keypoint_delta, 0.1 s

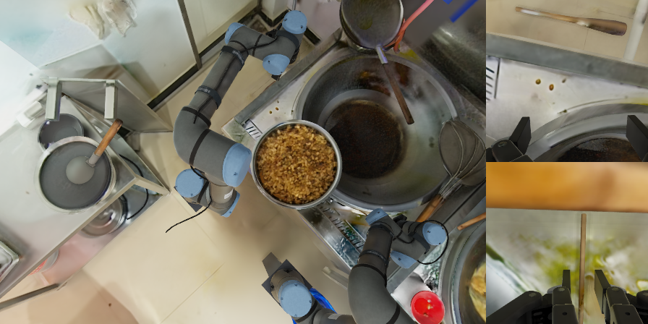R 659 1362 -39, -5 100 4, -55 1 -83, 24. L 167 1113 602, 1 100 0, 58 -1 81, 87. Camera 1380, 0 98 19, 100 0 0

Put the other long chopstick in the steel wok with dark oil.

R500503500498500496503500504 L500500500503500504497500496
